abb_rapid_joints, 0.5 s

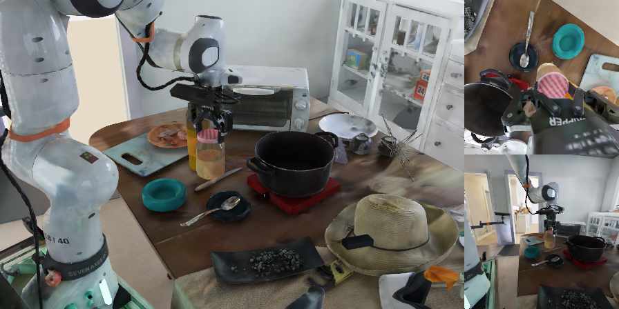R joints 10 0 2 -133 0 132 2, 486 102 178, -5 -1 -100, -16 99 -1, 75. Camera -273 -697 763, 63 59 -50, 68 -73 0
MoveAbsJ [9.7,0.3,2.2,-133.4,-0.4,132.2,1.9], vmax, fine, tool0;
g_MoveTo 75.4;

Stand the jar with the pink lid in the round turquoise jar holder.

MoveAbsJ [16.4,-20.2,8.9,-154.9,4.1,135.6,11.5], vmax, fine, tool0;
g_MoveTo 35.5;
